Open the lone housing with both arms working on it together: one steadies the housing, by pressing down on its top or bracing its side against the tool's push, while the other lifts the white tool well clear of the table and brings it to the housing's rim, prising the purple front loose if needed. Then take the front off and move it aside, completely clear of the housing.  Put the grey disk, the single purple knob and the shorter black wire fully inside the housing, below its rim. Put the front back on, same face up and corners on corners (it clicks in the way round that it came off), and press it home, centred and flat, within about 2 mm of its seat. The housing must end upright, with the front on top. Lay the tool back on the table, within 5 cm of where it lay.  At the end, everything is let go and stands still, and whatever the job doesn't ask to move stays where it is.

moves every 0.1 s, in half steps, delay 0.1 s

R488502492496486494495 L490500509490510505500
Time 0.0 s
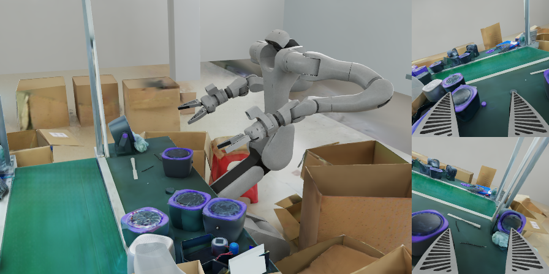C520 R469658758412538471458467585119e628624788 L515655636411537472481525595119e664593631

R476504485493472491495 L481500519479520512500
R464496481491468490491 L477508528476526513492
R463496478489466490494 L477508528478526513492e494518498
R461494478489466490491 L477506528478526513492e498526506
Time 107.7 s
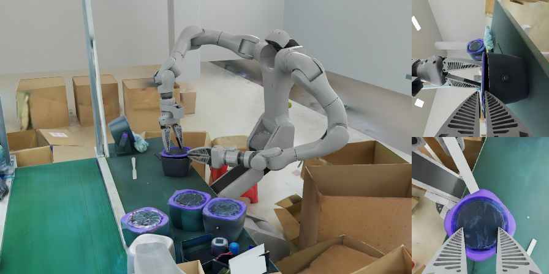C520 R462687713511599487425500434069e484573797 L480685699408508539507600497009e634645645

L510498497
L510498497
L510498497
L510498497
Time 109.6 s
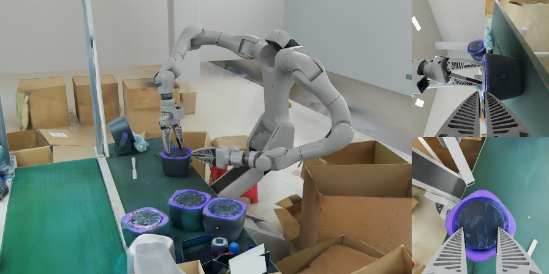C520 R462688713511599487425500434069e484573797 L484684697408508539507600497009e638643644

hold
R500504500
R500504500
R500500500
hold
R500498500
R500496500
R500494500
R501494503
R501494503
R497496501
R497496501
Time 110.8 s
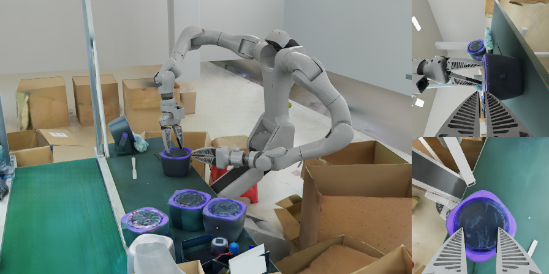C520 R463687714511599487425500433069e484573797 L484684697408507539507600497009e638642644

R497496501
hold
R500500500
hold
hold
R500502500
hold
R500504500
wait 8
R500478500 L512472496500500500511
R500458500 L525446490500500500511
R499430497 L534438493501500498517
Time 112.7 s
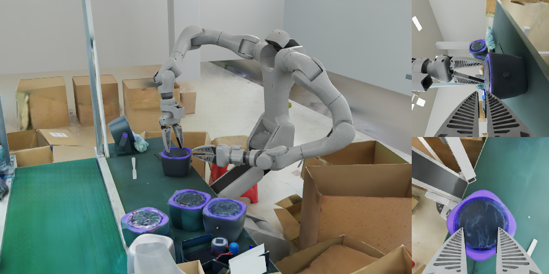C520 R463685714511599488425500433069e484571797 L486678695408506538506600497018e641640643

R500412494 L536440494501502498513
R499404491 L536440494499502497518
R498404493 L536442496499502497512
R498438493 L523468502501500498506
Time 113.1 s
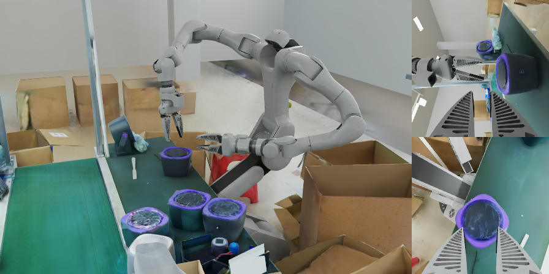C520 R462668715511599488425500433069e485565799 L493663693408507539506600497040e649632641

R498472493 L511496504
R504490495 L502506501
R504490495 L500506500
R502492494 L498506499
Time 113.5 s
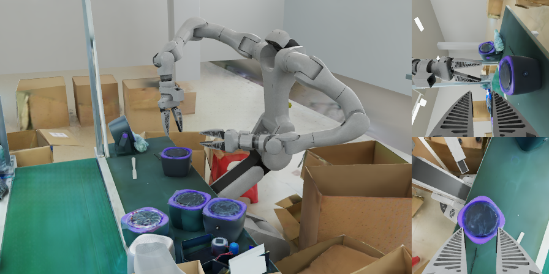C520 R462666714511599487425500433069e486563799 L494663693408507539507600498040e651630640

R501496496 L498504499
hold
hold
hold
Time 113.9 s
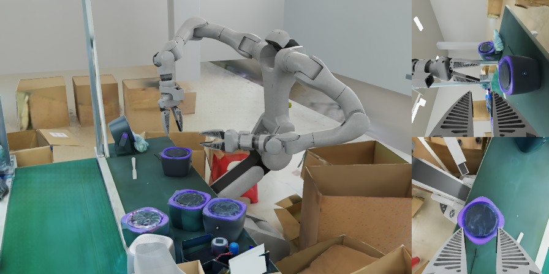C520 R462666714511599487425500433069e486562799 L494663693408507539507600498040e651630640

hold
hold
hold
hold
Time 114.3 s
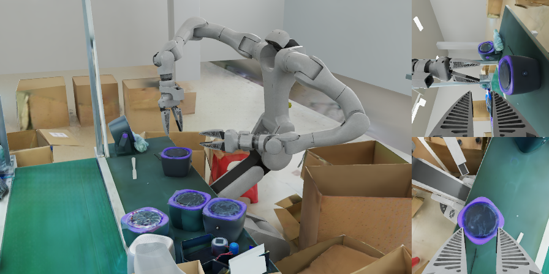C520 R463665714511599487425500433069e486562799 L494663693408507539507600498040e651630641

hold
hold
hold
hold
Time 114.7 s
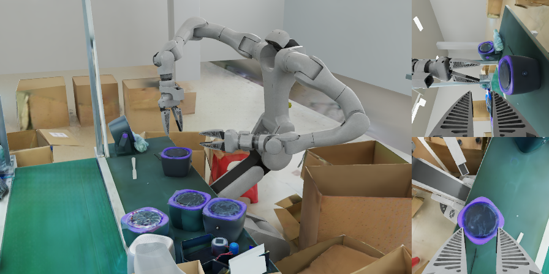C520 R463665714511599487425500433069e486562799 L494663693408507539507600498040e651630641

hold
hold
hold
hold
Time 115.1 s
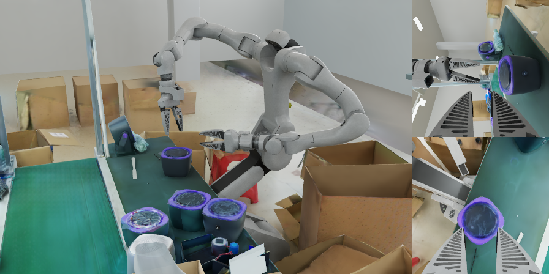C520 R463665714511599487425500433069e486562799 L494663693408507539507600498040e651630641

done
